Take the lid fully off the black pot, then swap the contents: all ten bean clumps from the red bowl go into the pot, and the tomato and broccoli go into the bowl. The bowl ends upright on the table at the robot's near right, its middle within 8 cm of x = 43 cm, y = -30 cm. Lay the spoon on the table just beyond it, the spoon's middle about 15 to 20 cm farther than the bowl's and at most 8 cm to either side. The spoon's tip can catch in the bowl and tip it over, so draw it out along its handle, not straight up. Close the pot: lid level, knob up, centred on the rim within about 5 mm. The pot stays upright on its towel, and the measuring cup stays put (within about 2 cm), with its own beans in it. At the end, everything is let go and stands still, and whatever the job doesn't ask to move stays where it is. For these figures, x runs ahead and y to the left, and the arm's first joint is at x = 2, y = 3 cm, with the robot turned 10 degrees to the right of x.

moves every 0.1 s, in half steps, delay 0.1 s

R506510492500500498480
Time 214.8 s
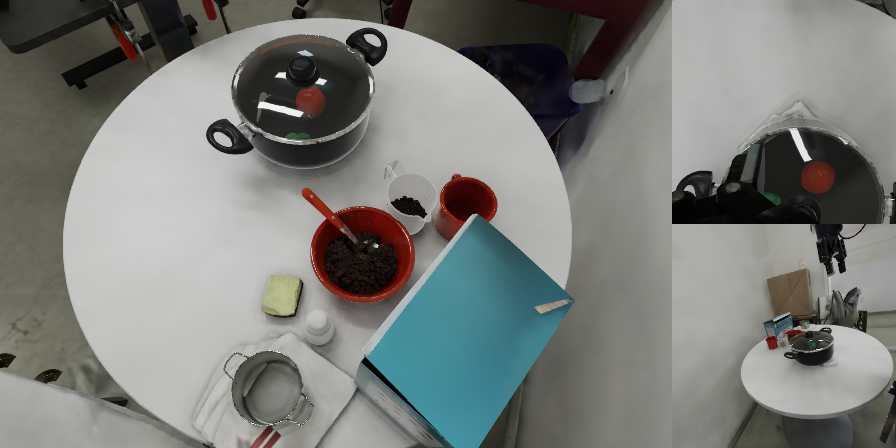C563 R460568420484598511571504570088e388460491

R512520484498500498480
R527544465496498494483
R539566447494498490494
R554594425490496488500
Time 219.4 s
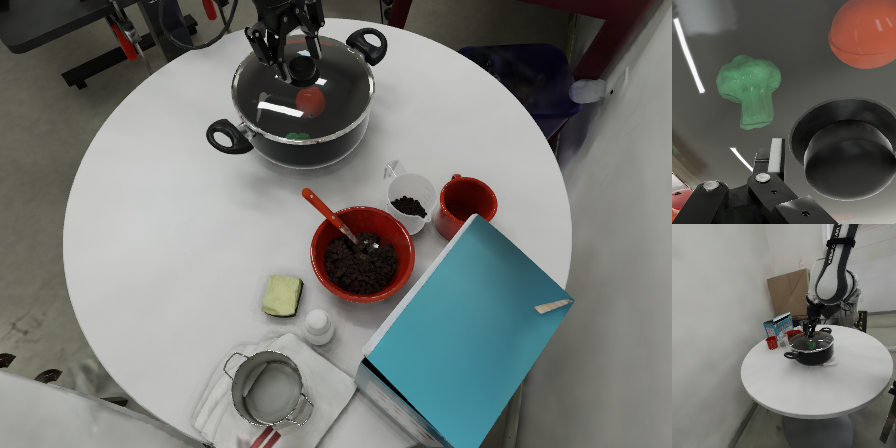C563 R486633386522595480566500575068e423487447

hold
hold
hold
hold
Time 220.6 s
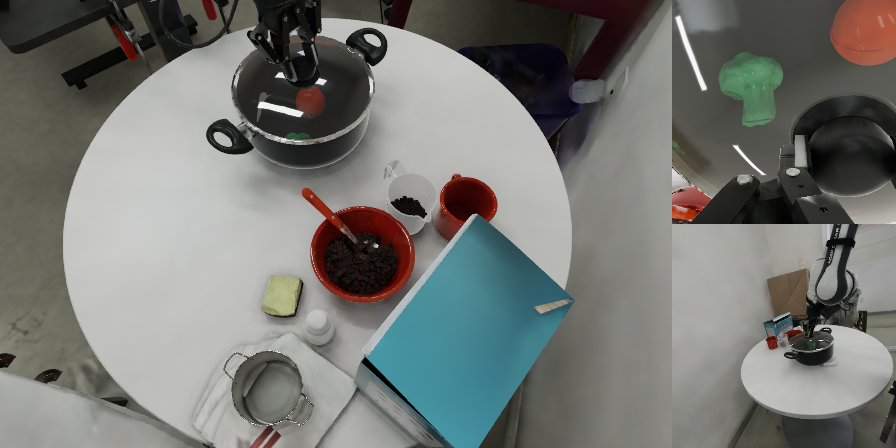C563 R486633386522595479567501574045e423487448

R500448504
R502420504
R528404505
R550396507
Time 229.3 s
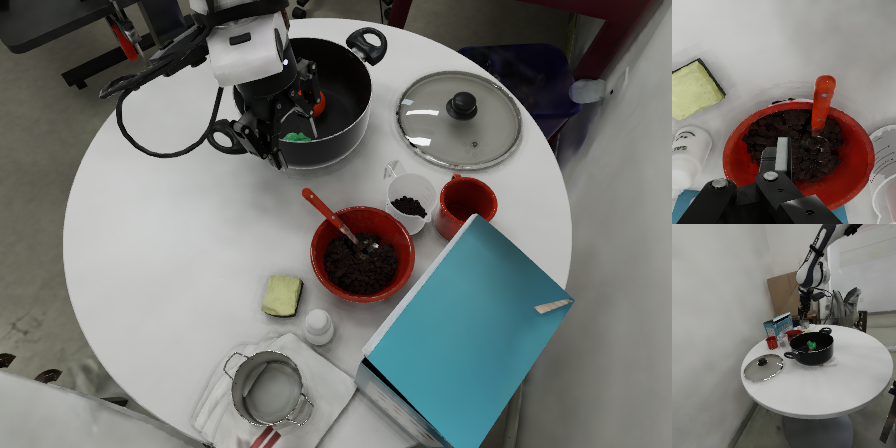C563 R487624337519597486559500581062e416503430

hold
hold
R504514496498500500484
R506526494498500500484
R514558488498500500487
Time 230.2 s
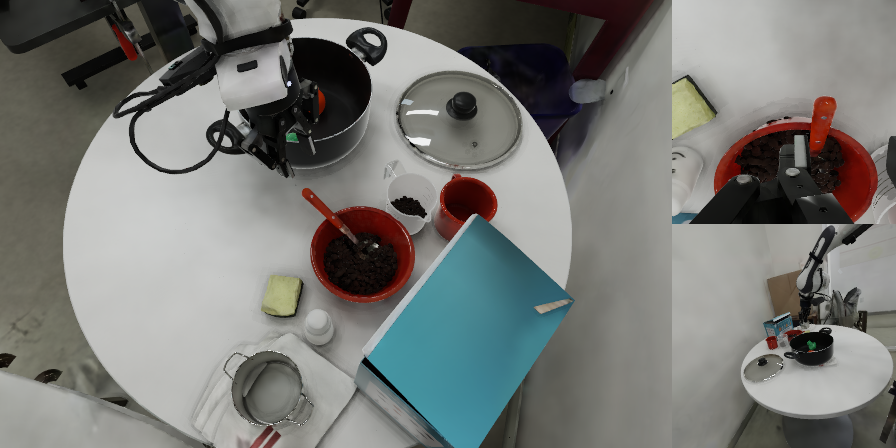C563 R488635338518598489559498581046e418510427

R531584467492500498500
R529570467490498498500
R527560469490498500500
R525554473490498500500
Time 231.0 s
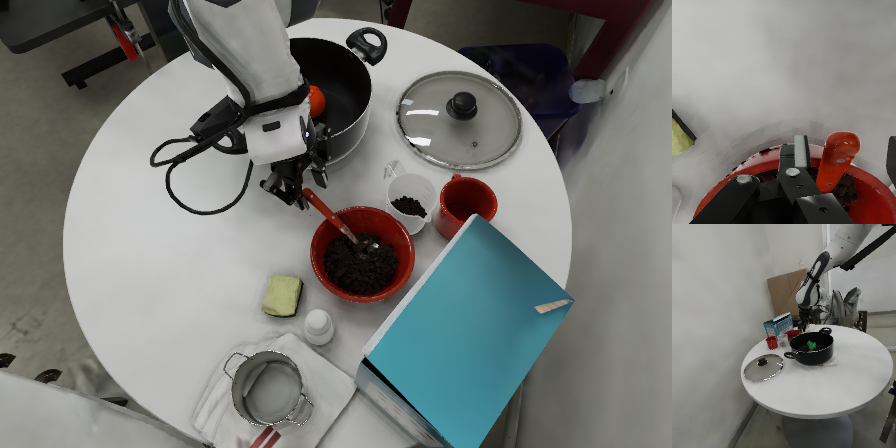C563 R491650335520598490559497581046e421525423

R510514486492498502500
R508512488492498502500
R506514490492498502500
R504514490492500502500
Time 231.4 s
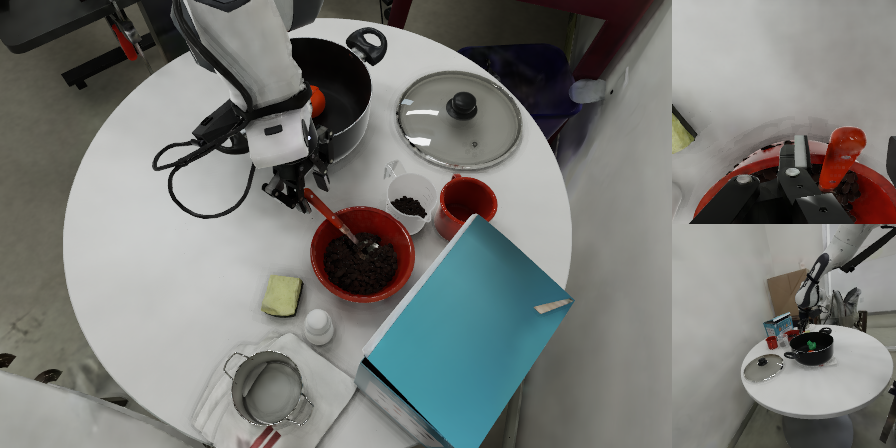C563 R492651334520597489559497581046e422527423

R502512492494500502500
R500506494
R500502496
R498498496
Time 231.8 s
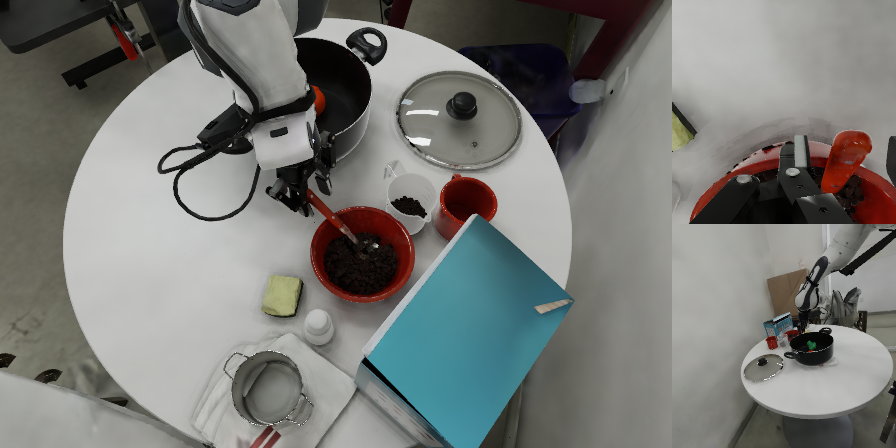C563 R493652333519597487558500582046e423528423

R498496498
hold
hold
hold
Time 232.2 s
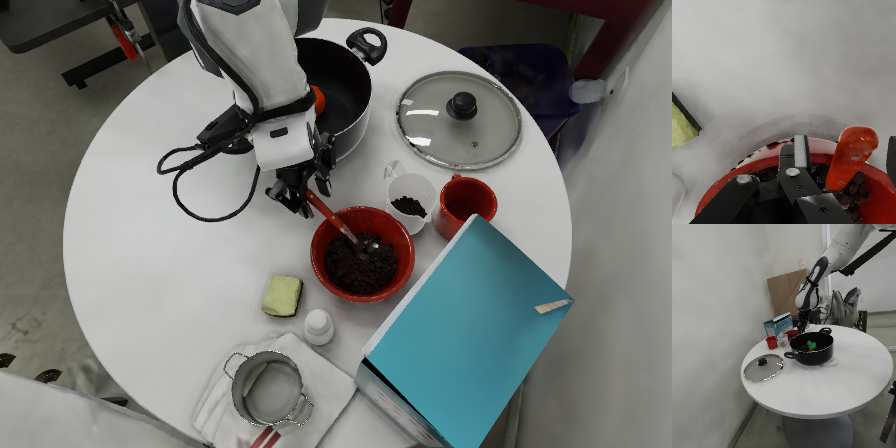C563 R493652332519597486558500581046e423528423

hold
hold
hold
hold
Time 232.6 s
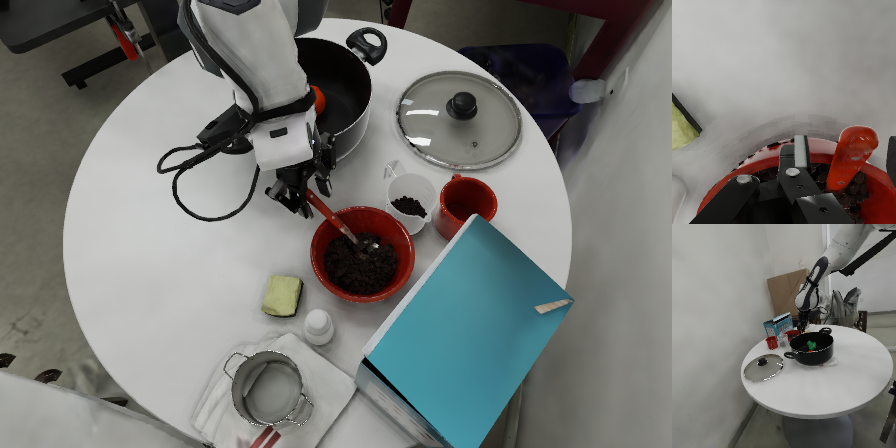C563 R493652332519597486559500581046e423528423

R498498504500500500460
R498498504500500500460
R498498504500500500460
R498498504500500500468
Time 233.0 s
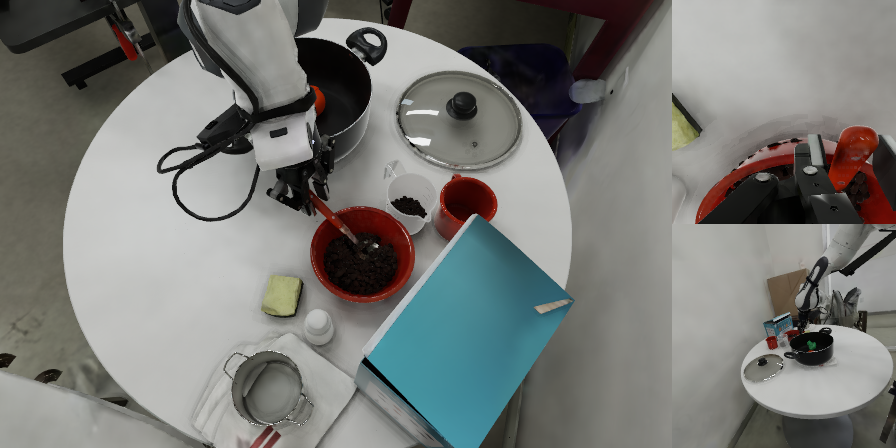C563 R493652332519597486559500581021e423528423

R498498504500500500478
R498498504500500500484
R498498504500500500484
R498498504500500500484
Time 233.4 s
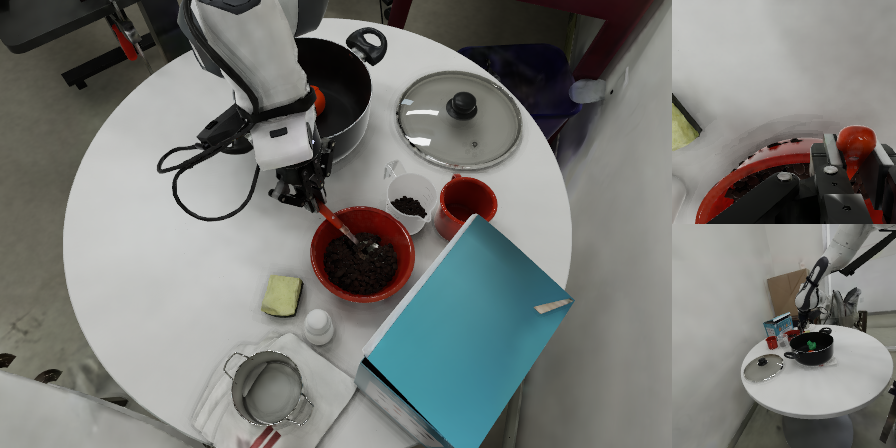C563 R493652332519597486559500581016e423528423

R490490508
R484484514
R476470517
R470460519
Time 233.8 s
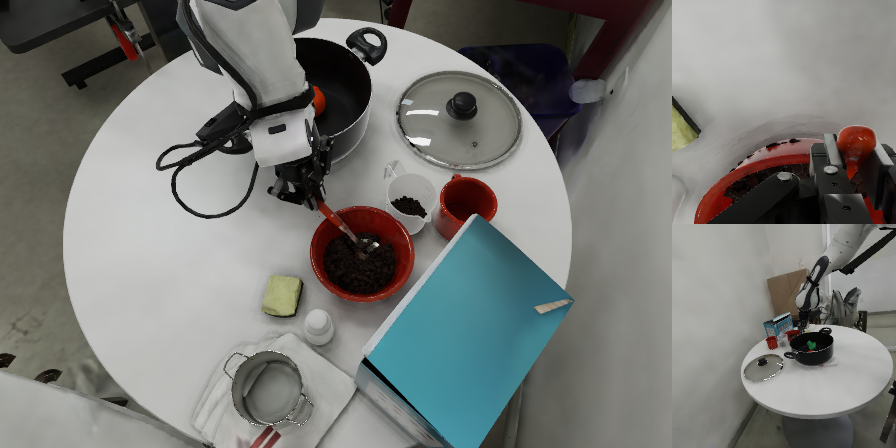C563 R492652333519597485559501581016e423526423

R465446521504500506490
R463436523508500508490
R469426521516500518490
R474420519523500529490
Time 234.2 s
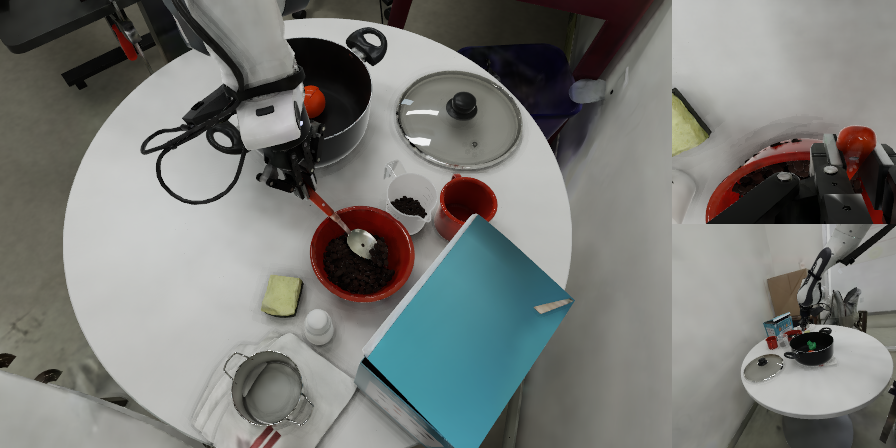C563 R489645336517598486559501581016e421519425

R484416512527500535490
R498416502527500539490
R508424494525498537490
R512434490523498535490
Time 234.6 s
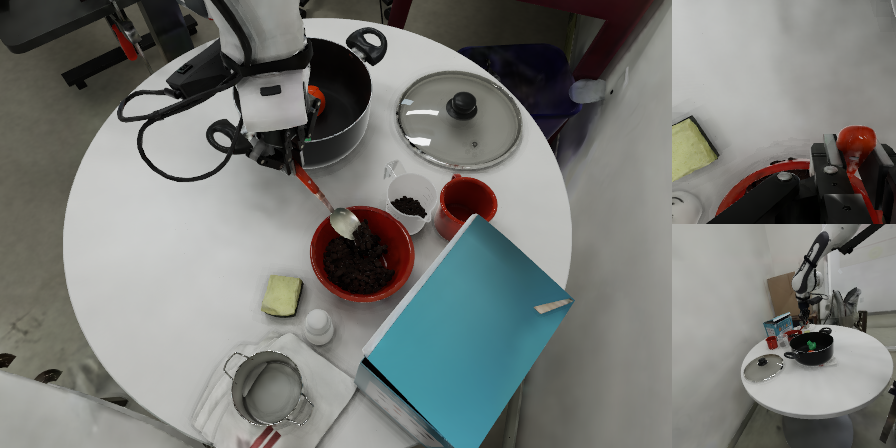C563 R484633339501600500559499581016e422514427

R496456490512498518490
R480476490502496504490
R444492491492492486490
R444494495492492484490
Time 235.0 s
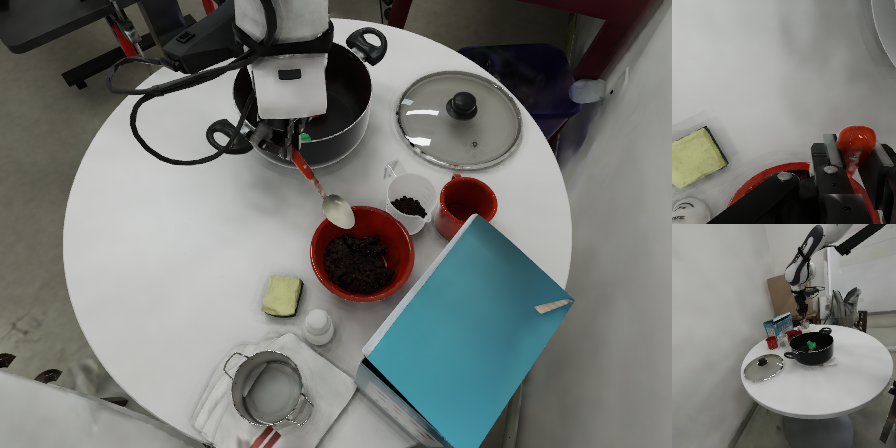C563 R483625338492600505559501581016e424515428

R418484504489486472490
R394496511485482462490
R370512519481478454490
R345534524481478452490
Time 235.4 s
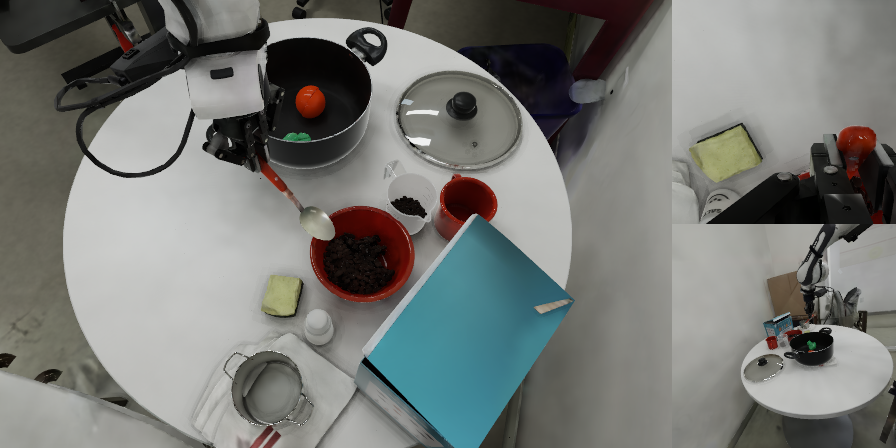C563 R471626334504600496555501583016e414506427

R337546526479478451490
R341554520477478449490
R348556512475480449490
R360566501473482451490
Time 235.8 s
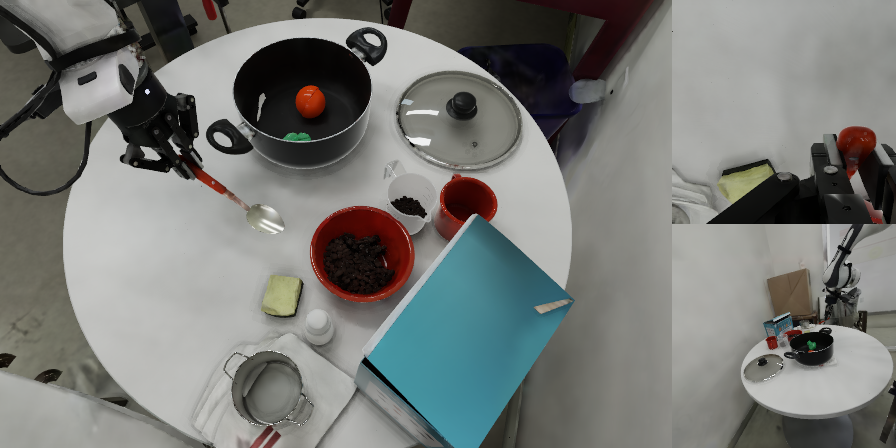C563 R445635337528595488547498588016e389501424

R370580487473484453490
R405592478477490461490
R435600468481492468490
R473590463485496478490
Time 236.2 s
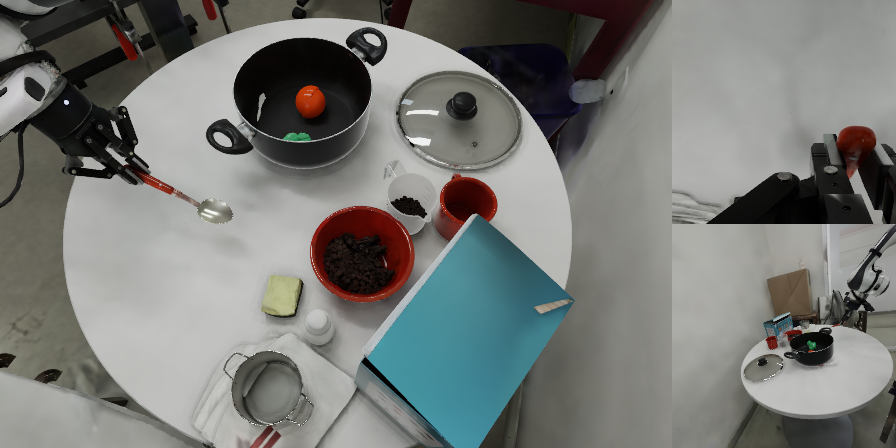C563 R422647341546587483539497592016e359511423

R497578456486498486490
R509568454488500490490
R511564456490500494490
R505560458492500496490
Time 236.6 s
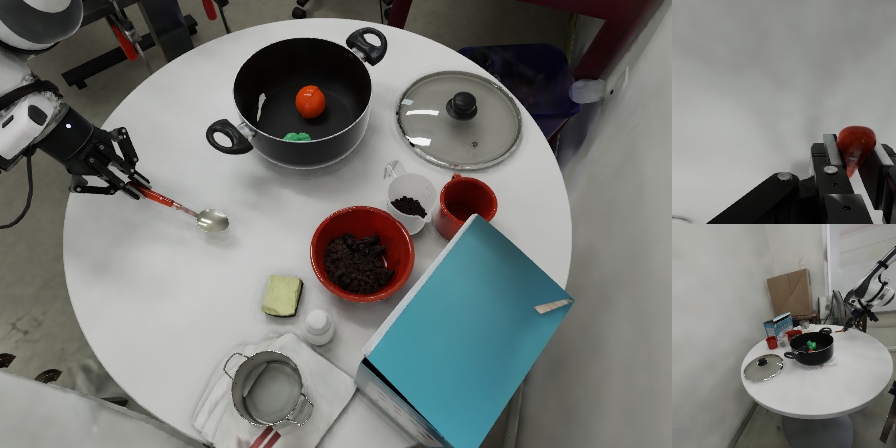C563 R420659341552583481538497593016e350525422

R499558460492500498490
R497544462492500498490
R493532464492500500490
R491522466494500500490
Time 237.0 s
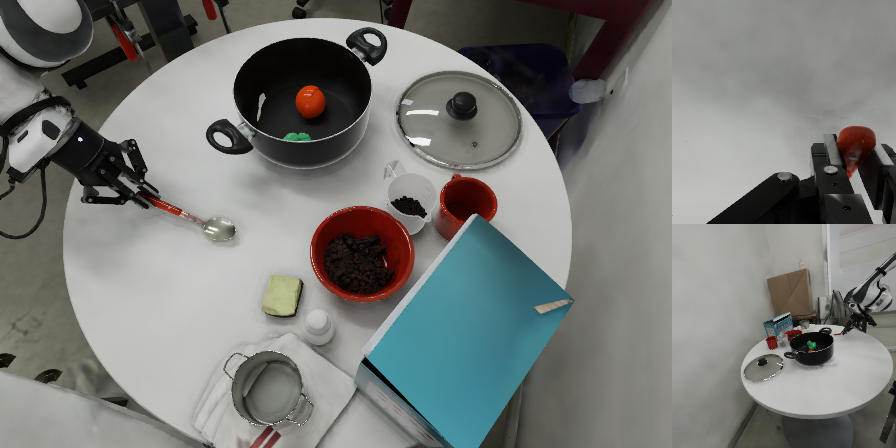C563 R422664340554582481538497593016e349531421

R491516468494500502490
R491514468494498502490
R493514470494498502490
R493514476
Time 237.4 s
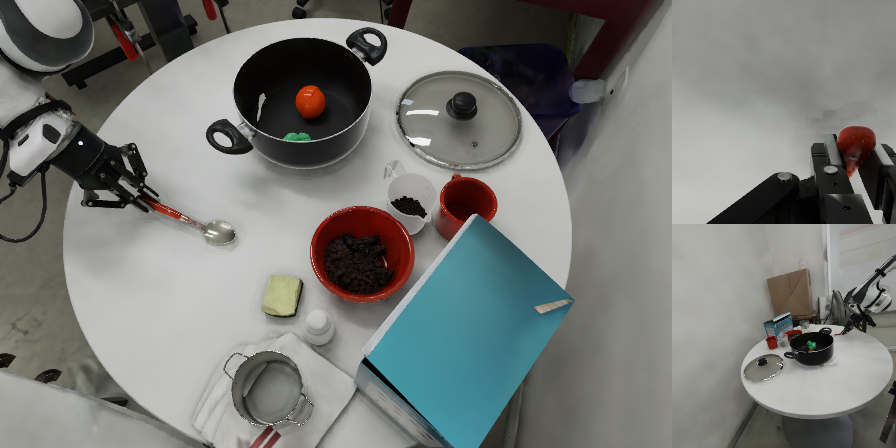C563 R421665338554582480538498593016e350533420

R494514484
R496510492
R498506498
hold
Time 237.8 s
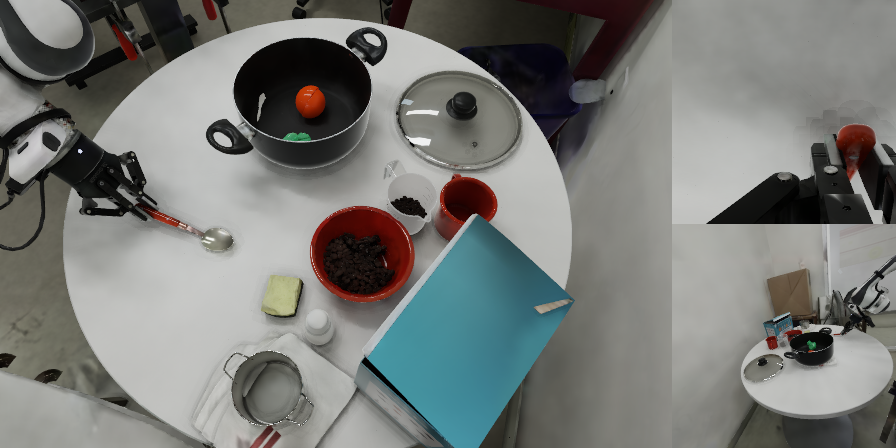C563 R421667336553582478537501593016e350535420

hold
R498498504
R498498504
R498498504
R500498504
R500498504
R500498504
R500496504
R500496504
R500496504502500500528
R500496502502500500528
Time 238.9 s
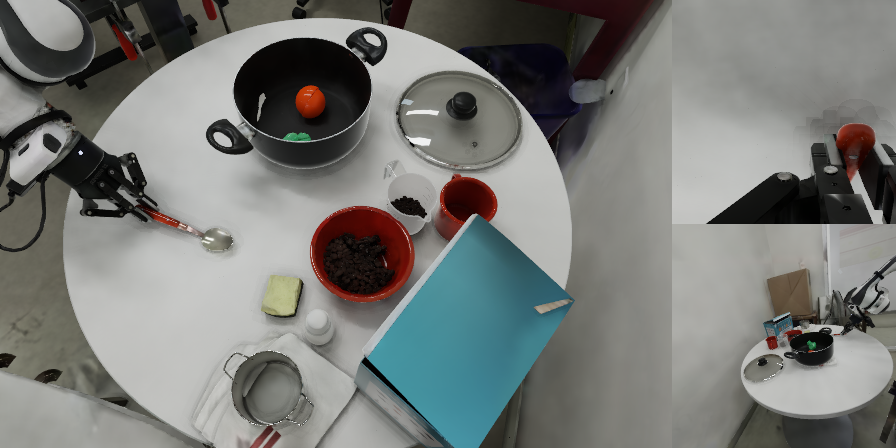C563 R421667336553582478537500593016e350535420

R500482502500500500527
R502468500500500500518
R510434500500500500508
R520404502500498500500
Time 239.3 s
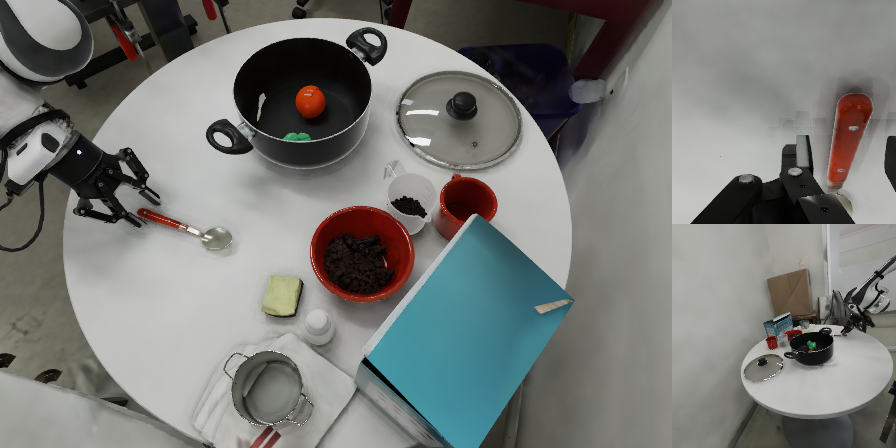C563 R420665335553582478537501593044e351532420

R546384501494486506500
R568376504490476514500
R602394502481458524500
R630416501473444533500
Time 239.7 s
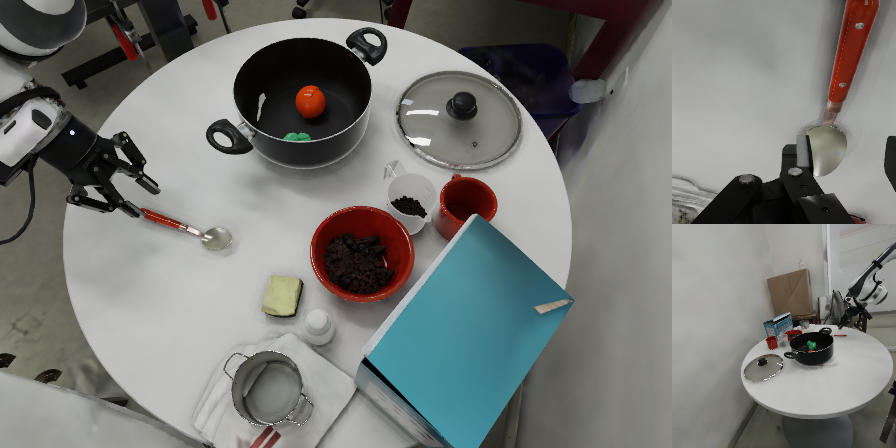C563 R427652333553582479529506596044e355524420

R648444498467432541500
R654464496463428543500
R656476488461428543500
R656486484461428541500
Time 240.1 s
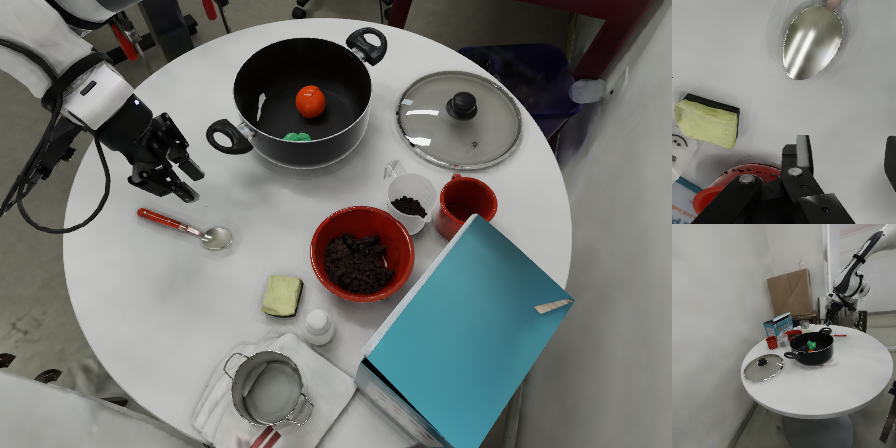C563 R451642334544588482493523597044e375514418

R654494482461430541500
R654502482463430539500
R638508481467438535500
R624514481471444529500
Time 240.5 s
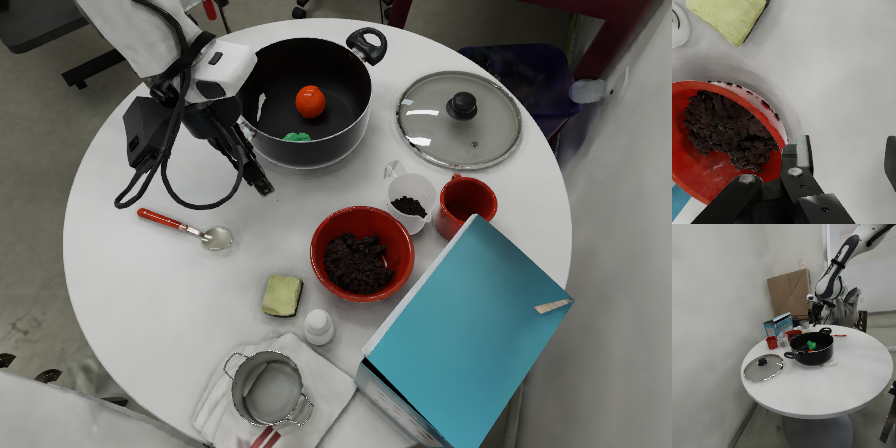C563 R477638334533592479455535582044e398513419

R589522480477458521500
R563532479484468516500
R528536481490480510500
R508536482494488504500
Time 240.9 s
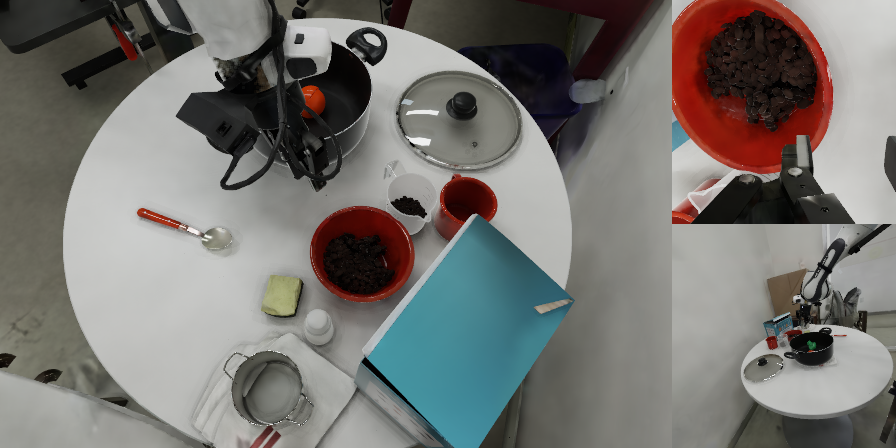C563 R492637333527593476435536567044e411515421

R498532484496494502500
R496530490
R500528494
R502526496
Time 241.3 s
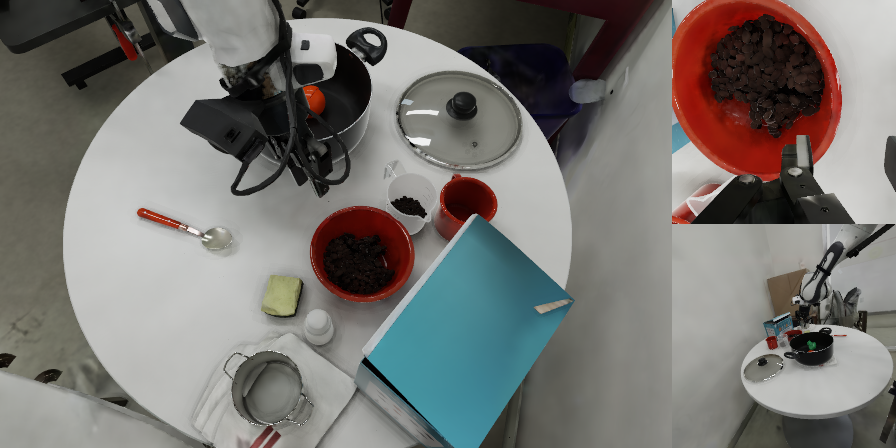C563 R492638331526593475433536565044e412517421

R502524498
R502516498
R504508498
R504498498
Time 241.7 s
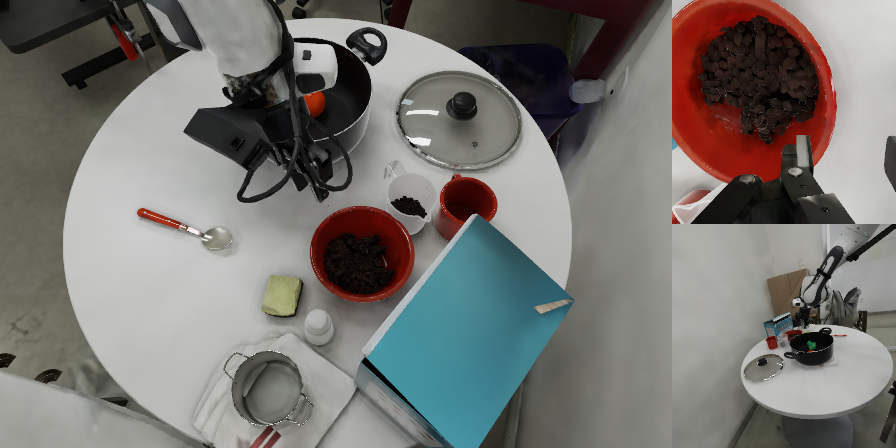C563 R492642331525593475431536563044e412520420

R504494500
R502494502
R500496502
hold
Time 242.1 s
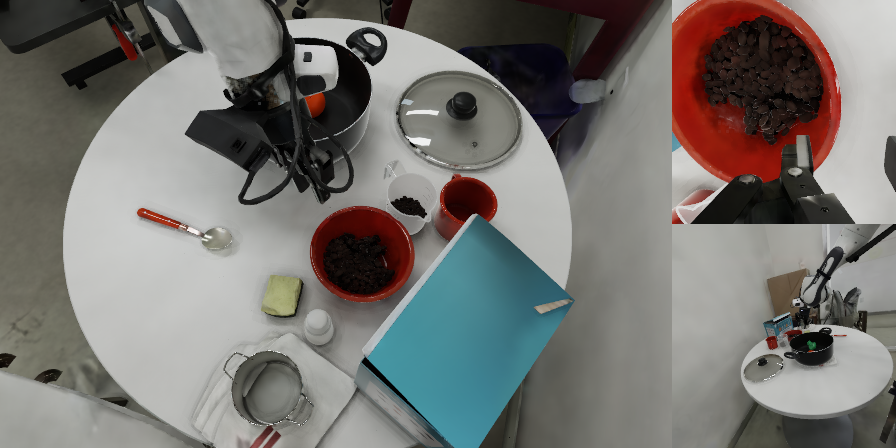C563 R493641331526593475432536563044e412520420

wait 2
R500500504
R500500504
R500500504
hold
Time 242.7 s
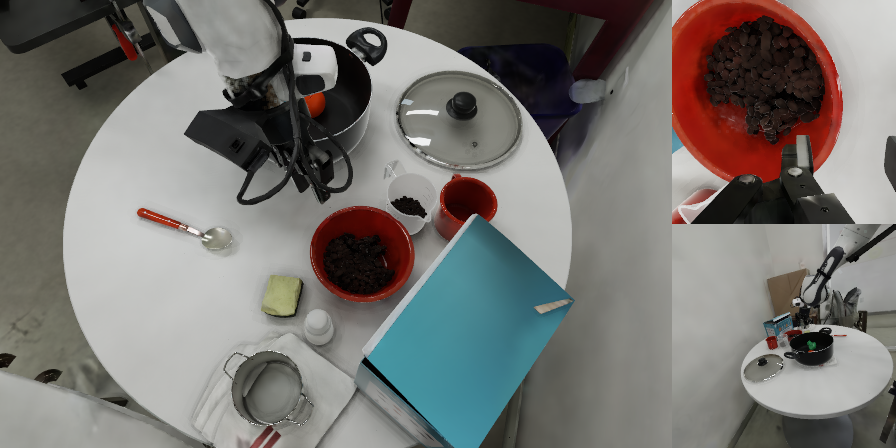C563 R493641331527593475432537563044e412520420

hold
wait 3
R502510498
R504522496
R512550490
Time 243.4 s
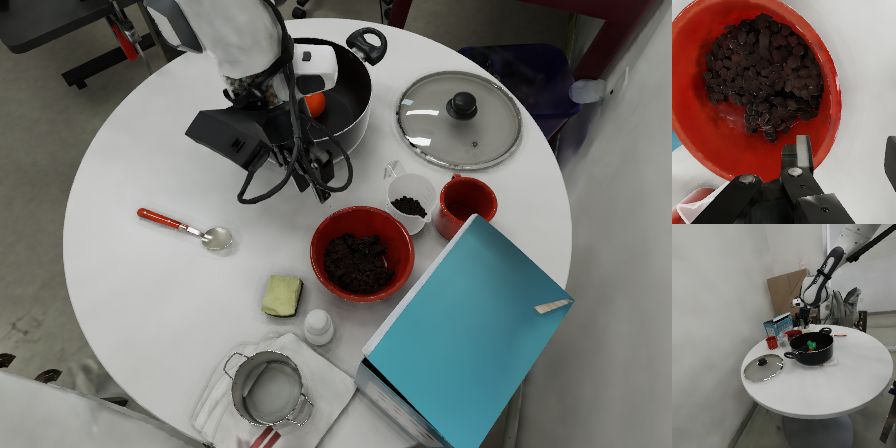C563 R493641331527593475432537563044e412521420

R518576482
R525584475
R529584471
R529574469
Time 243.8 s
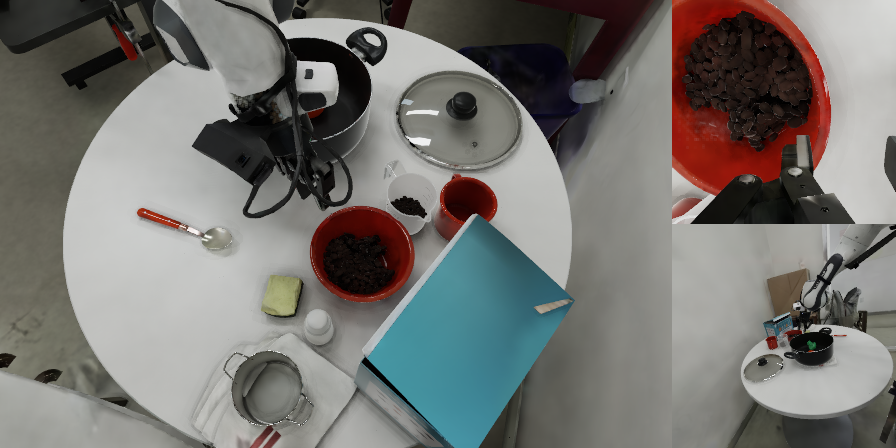C563 R493649331527593476433536565044e413527419

R529564467
R525554467
R523550469496496504500
R517536474496496504500
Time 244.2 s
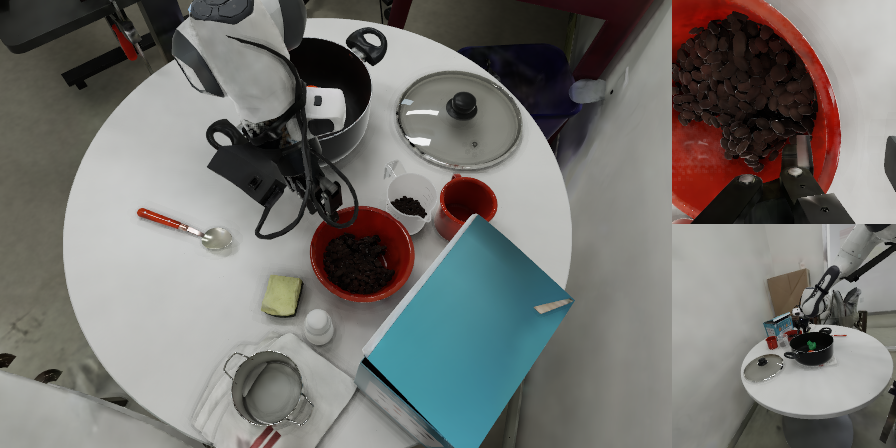C563 R497658329528593475434537565044e415537418

R510526480498494504500
R506516486498494506500
R504512488498494506500
R504510492500494506500
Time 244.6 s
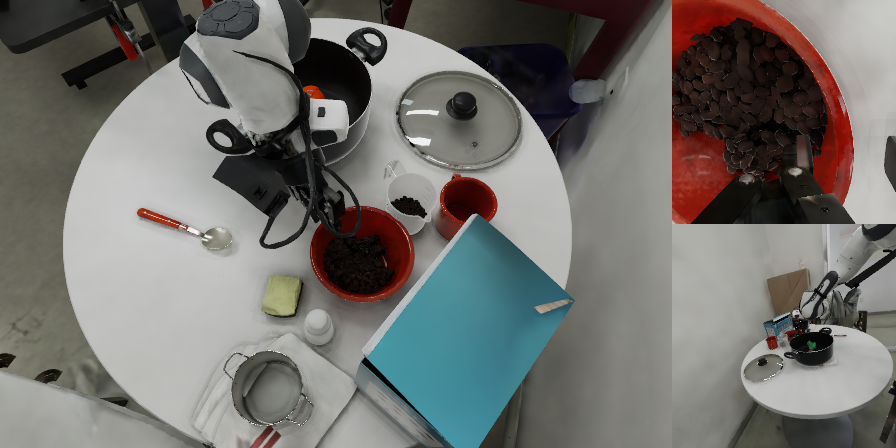C563 R497660327529592475434538565044e416541419

R504510494500494506500
R504508494500496504500
R504506494
R500504494
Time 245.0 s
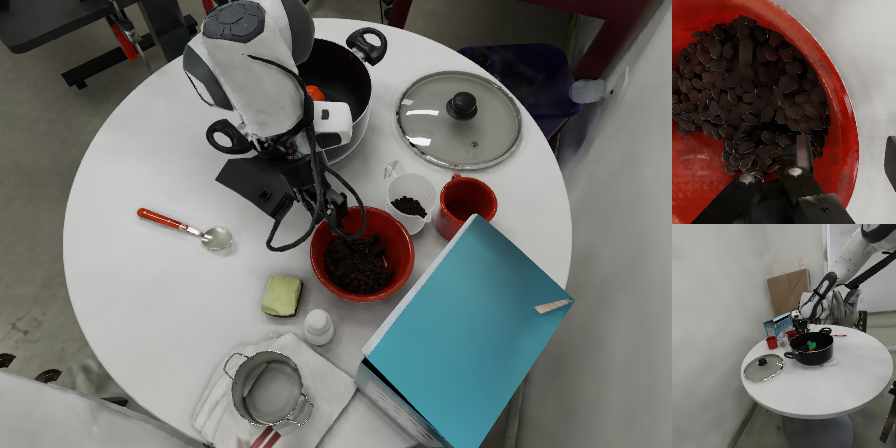C563 R498661327527593475432537563044e417543419

R498502496
hold
hold
hold
